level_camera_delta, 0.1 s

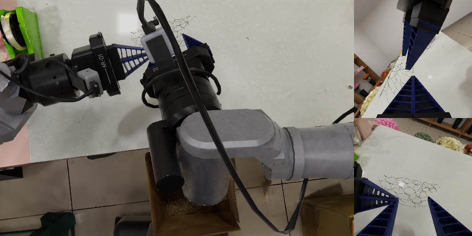R 2 645 199, -20 62 76, 89 -20 40, 56. L -34 678 192, 96 -2 26, 23 54 -81, 2. Camera 849, 2 100 9, 100 -2 0

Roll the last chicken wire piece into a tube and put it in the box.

R499501498500500500459 L498503501494500499512
